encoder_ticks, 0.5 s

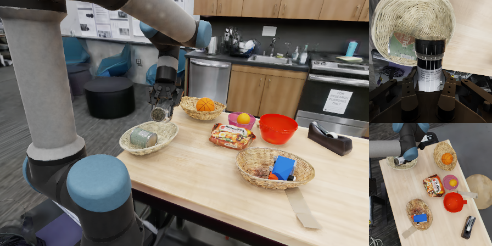R joints -175 -84 104 -72 -104 -17, 333 104 146, -58 -28 -76, 44 -90 0, 45. Camera -182 -321 467, 74 48 -48, 55 -84 2
55,1090,3237,1229,869,1859,45

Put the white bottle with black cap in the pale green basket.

40,1134,3283,1145,897,1895,5
